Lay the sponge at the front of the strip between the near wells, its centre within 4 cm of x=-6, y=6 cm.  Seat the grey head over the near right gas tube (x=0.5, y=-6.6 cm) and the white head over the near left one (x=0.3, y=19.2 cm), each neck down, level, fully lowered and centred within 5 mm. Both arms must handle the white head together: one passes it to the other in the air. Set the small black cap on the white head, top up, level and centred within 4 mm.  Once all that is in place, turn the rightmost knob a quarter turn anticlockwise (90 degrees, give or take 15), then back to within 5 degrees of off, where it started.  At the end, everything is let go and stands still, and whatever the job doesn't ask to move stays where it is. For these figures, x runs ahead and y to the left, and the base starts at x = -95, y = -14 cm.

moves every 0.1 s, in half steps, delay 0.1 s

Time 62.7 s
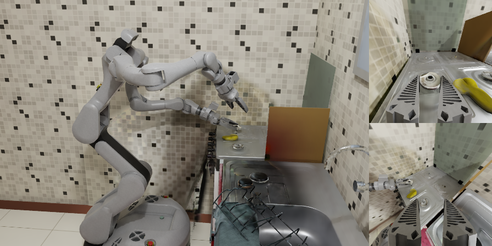C520 R576637683549571550570501429082e474585595 L588696771591532475473501404067e425654794 E500536

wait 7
L500502500
hold
L498506500
L498508500
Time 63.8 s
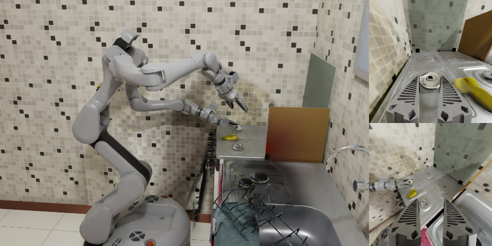C520 R576637683549571550570501429082e474585595 L588697772591532475474501404067e425654794 E500536

L498510498
L500510498
L500508500
L500506500
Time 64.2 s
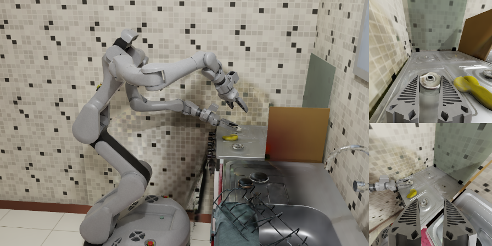C520 R576637683549571550570501429082e474585595 L588698772591532475474501404067e425654794 E500536

L500506498
L500506498
L500506500
L500506500
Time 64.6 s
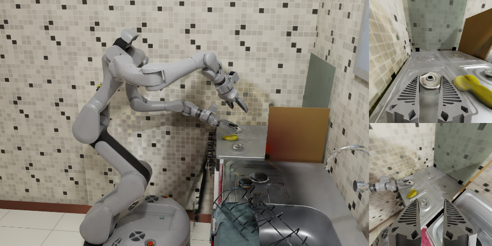C520 R576637683549571550570501429082e474585595 L588699772591532475474501404067e425654794 E500536

L500506498
L500506498
L500506500
L500506500
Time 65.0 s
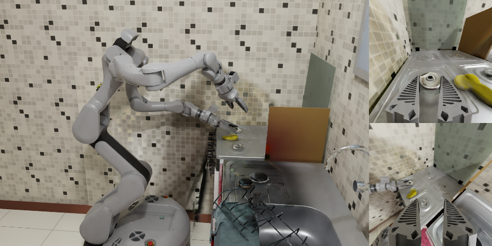C520 R576637683549571550570501429082e474585595 L588700772592532475474501404067e425654794 E500536

L500508498
L500506498
L498506500
L498506500
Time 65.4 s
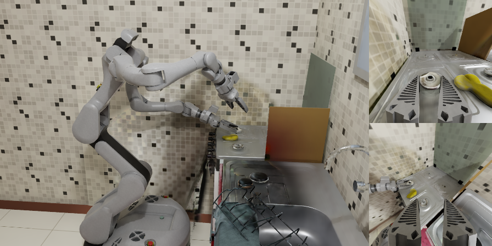C520 R576637683549571550570501429082e474585595 L588700772592531475473501404067e426654794 E500536

L498506500
L498506500
L498506500
L498506500
L498506500
L498506500
L498506500
L500504500500500500519
L500504500500500500519
L500498500500500500512
L502496500
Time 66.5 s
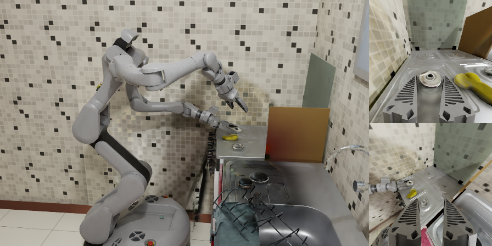C520 R576637683549571550570501429082e474585595 L588701772591532475473501404083e426654794 E500536

L502496500
L502496500
L502496500
L500482500
L500466500
L482444504
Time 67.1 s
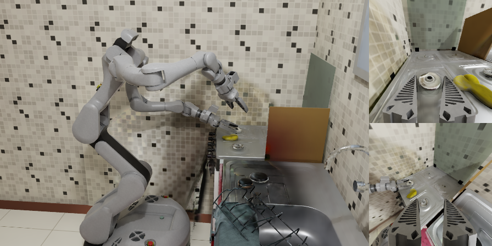C520 R576637683549571550570501429082e474585595 L588699771591532475473501404084e425654794 E500536

L466424504
L446420507500500502495
L433422510500498504495
L427426511501498506490
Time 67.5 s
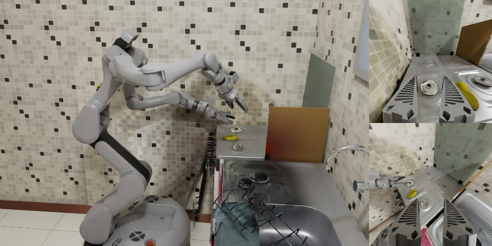C520 R576637683549572550570501429082e474585595 L581682772592531475473501404081e417652795 E500536

L429428511501500508490
L427426511501500508490
L424424507501500508490
L424424507501500508490
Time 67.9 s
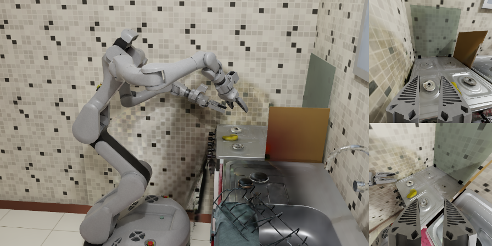C520 R576637683549572550570501429082e474585595 L566666775591535476474501403064e407648797 E500536

L426424507501500508492
L442440503
L456456499
L476478499
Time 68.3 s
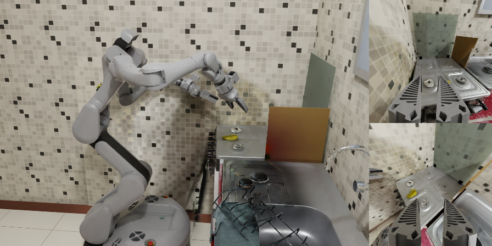C520 R576637683549572550570501429082e474585595 L554651777589539477475501403053e402645798 E500536

L492496497e503498506
L498502498e505498507
L499504504
L499504504
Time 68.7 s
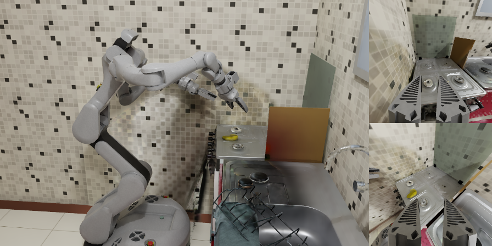C520 R576637683549572550570501429082e474585595 L552649777589539476474501403053e401645797 E500536

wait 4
R502504498e498500498
R509514491504502501500e496502497
R522528481506506501500e489504493
R536540465508510501500e485504490
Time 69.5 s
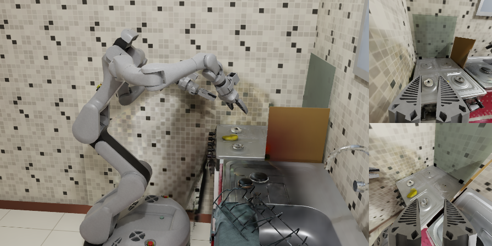C520 R577639682548571551570504429082e473585594 L552650777589539477474501403053e401645798 E500536

R544550452510514501500e480504488
R548558436512516499500e476504485
R550564417512518497500e470504482
R548568397509518495500e468504482
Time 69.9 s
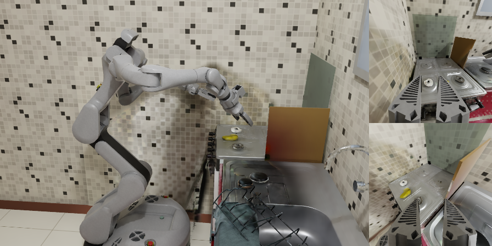C520 R584653672551569551563510423082e469587591 L552650777589539477474501403053e401645798 E500536

R540570380507518493500e464504482
R528570368505518491500e459504481
R515568359501516490500e457502481
R498564357499514488500e458500483
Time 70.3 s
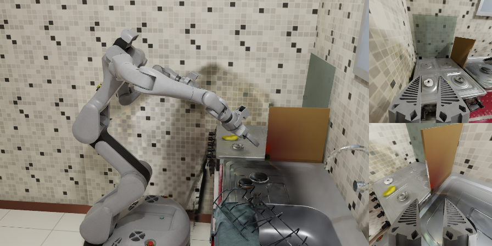C520 R588671647559566547554512416082e461588588 L552650777589539477474501403053e401645798 E500536

R485556361497512488500e458500483
R476546370495508489500e460500487
R467540383495504491500e464500488
R461532400495502493500e467498490
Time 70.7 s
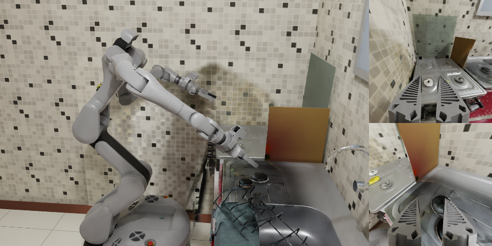C520 R582685620565564541548507413082e453588585 L552650777589539477474501403053e401645798 E500536

R464522420495502493500e471498492
R473514443495500495500e479498495
R486504466e488498498
R494500485e494500499
